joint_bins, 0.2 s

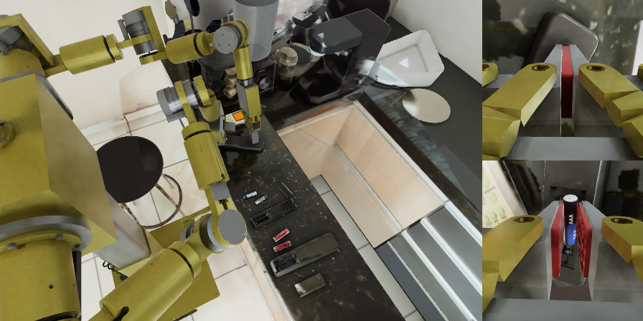R joints -28 114 -161 72 44 -92 -70, 454 86 43, 19 27 -94, -40 -86 -32, 9. L joints -5 96 144 40 97 99 -43, 559 44 31, -2 -41 -91, -5 -91 41, 0. Camera 269 -454 811, 23 48 -85, 90 -43 0

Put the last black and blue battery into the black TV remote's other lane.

127 128 127 129 128 128 129 0 128 128 128 128 128 128 128 0
